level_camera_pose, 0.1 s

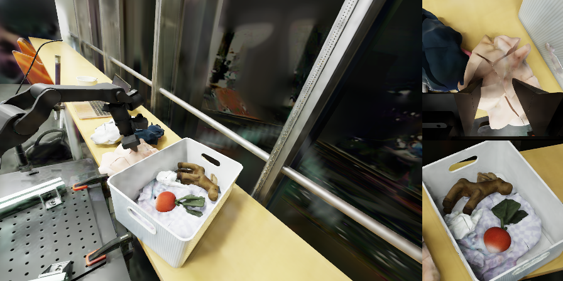R -238 444 621, 28 95 17, 48 2 -88, 53. Camera 545, 11 48 87, 98 -22 0
R441611405528595517548502412053

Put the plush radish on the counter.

R439601403530593522548505412056
